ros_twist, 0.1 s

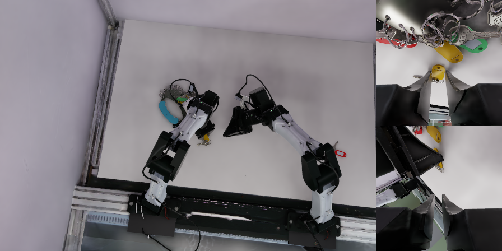R 310 51 71, -15 76 -64, 10 -63 -77, 9. L 304 144 13, -2 -1 -100, 63 -78 -1, 21. Camera 11 173 1369, 23 3 -97, 11 -99 0

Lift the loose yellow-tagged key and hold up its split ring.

right_twist: {linear: {x: 0.000, y: 0.000, z: 0.000}, angular: {x: 0.00, y: 0.00, z: 0.00}}
right_gripper: {position: 0.008}
left_twist: {linear: {x: 0.004, y: 0.001, z: 0.002}, angular: {x: -0.08, y: -0.04, z: 0.00}}
left_gripper: {position: 0.007}
